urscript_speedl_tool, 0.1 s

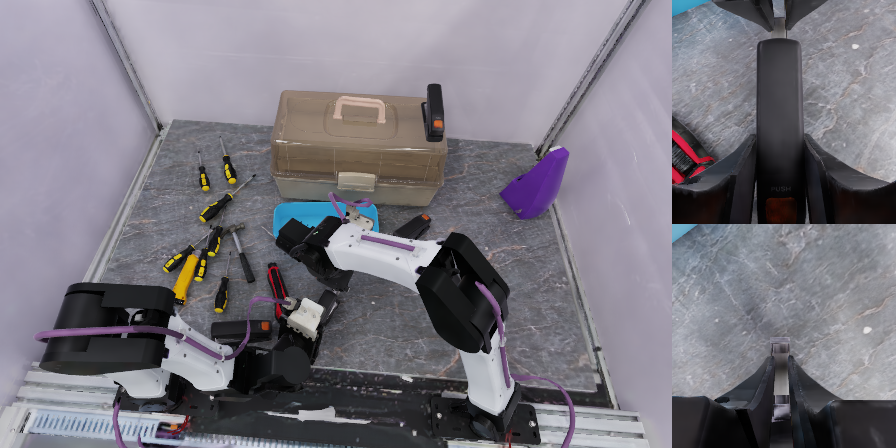R 23 798 386, 29 85 43, 87 -4 -50, 11. L -31 806 288, 46 32 83, 87 1 -49, 29. Camera 854, 1 83 55, 100 -1 0

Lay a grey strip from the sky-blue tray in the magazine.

speedl(in_tool([0.002, -0.005, 0.001, 0.00, 0.00, 0.00]), a=5) # right
rq_move(255) # right
speedl(in_tool([0.000, 0.000, 0.000, 0.00, 0.00, 0.00]), a=5) # left
rq_move(255) # left
